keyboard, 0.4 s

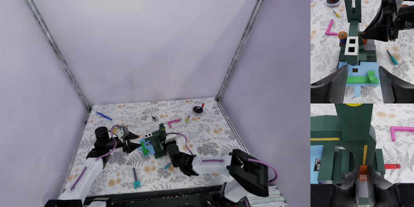R 45 753 418, -30 23 93, 95 -3 32, 12. L -107 671 371, 92 14 35, 36 0 -93, 50. Camera 879, -1 72 70, 100 2 0

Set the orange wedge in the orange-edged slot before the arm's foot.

R> x12
